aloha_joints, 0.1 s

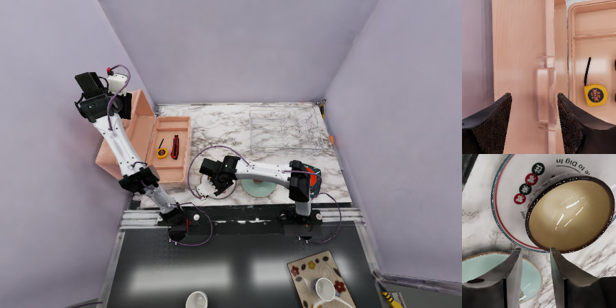R joints 73 112 98 -62 -2 -56, 139 78 116, 1 24 -97, 78 60 16, 27. L joints 29 102 138 -76 13 32, 361 491 386, 75 20 -63, 0 -95 -30, 49. Camera -167 41 950, 49 0 -87, -1 -100 0
[0.510, 1.776, 2.409, -1.320, 0.233, 0.554, 0.54, 1.271, 1.952, 1.706, -1.089, -0.038, -0.969, 0.30]

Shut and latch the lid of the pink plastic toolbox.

[0.510, 1.776, 2.409, -1.320, 0.233, 0.554, 0.55, 1.237, 1.827, 1.717, -1.197, -0.032, -0.944, 0.31]
